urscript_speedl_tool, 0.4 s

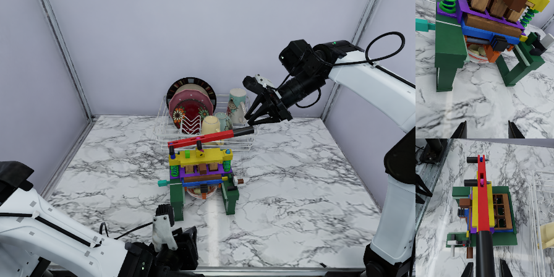R 124 350 500, -76 65 -6, -11 -2 99, 23. L -45 551 285, 30 40 87, 91 -41 -12, 40. Camera 652, 1 64 77, 100 -2 0

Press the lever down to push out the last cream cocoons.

speedl(in_tool([-0.001, 0.001, 0.002, 0.00, 0.00, -0.01]), a=5) # right
rq_move(190) # right
speedl(in_tool([0.000, 0.000, 0.000, 0.00, 0.00, 0.00]), a=5) # left
rq_move(145) # left
